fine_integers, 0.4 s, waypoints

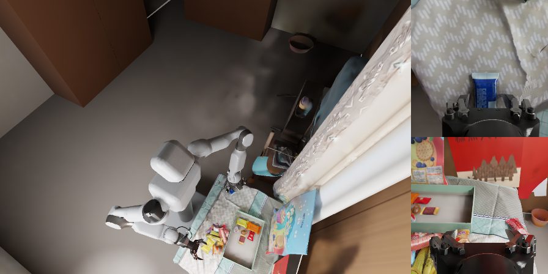R 302 -214 163, 81 10 -57, 13 -99 1, 88. L 256 316 17, 0 0 -100, -43 -90 0, 61. Camera 367 -347 1858, -25 47 -84, 88 47 0
30175,-21376,16256,-27339,-1899,-14223,8780,25617,31624,1692,30621,-6911,81,6074

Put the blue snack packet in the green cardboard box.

30176,-21376,16256,-27339,-1899,-14224,8780,25684,31620,1729,30578,-7060,87,6186
